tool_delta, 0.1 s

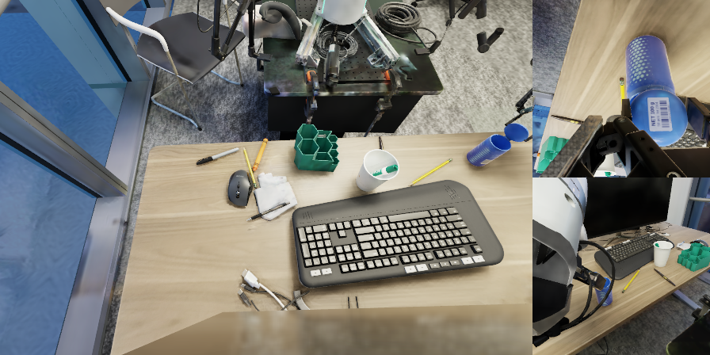R 675 531 402, -51 82 -28, 48 1 -87, 55. Camera 651, 0 90 44, 100 -1 0

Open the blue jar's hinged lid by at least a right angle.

R501502501501475499490
